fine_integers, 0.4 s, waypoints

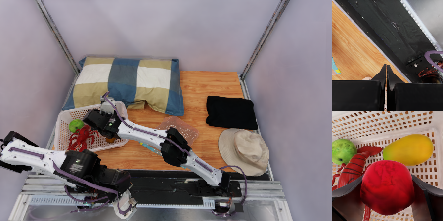R 275 269 127, 70 38 -61, 19 -92 -35, 58. L -25 106 201, -10 -38 -92, -72 66 -20, 0. Camera -149 -38 919, 54 -1 -84, 2 -100 2
27476,26883,12703,-25041,-440,-10907,5840,-2538,10595,20061,11053,-26430,4647,0

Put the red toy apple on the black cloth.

29127,18814,17134,-26226,-786,-10327,1690,-2538,10605,20049,11057,-26431,4639,0
